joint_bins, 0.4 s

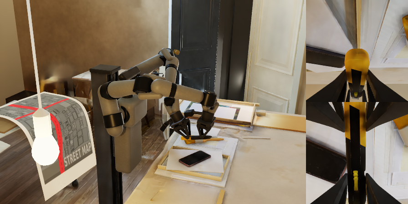R joints -111 19 -101 -60 31 -66 -78, 444 -34 113, -18 3 -98, 3 100 2, 24. L joints -117 43 -92 -132 -20 1 -61, 371 -33 97, 54 0 -84, 0 100 0, 26. Torso joints 458. Base. Camera 806 -1521 834, -36 87 -34, 92 38 0

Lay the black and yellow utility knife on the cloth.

128 128 128 128 127 129 127 0 127 128 128 128 128 129 128 152 128 128 128 128
